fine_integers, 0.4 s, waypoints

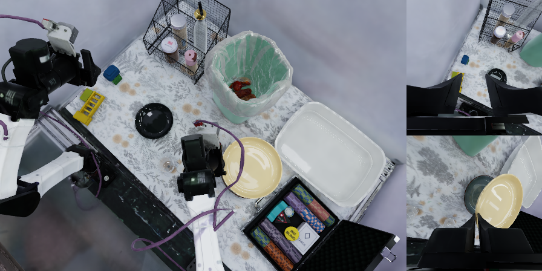R 308 -66 167, 61 -2 -79, 52 -74 42, 5. L 247 411 301, 75 33 -57, 40 -91 1, 59. Camera 188 -95 963, 18 16 -97, 66 -75 0
30812,-6619,16662,25740,9814,8733,458,24718,41084,30056,-25757,-5501,-13453,5860

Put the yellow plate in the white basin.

42723,-19216,18041,25890,6476,8170,0,24718,41084,30055,-25765,-5499,-13442,5942
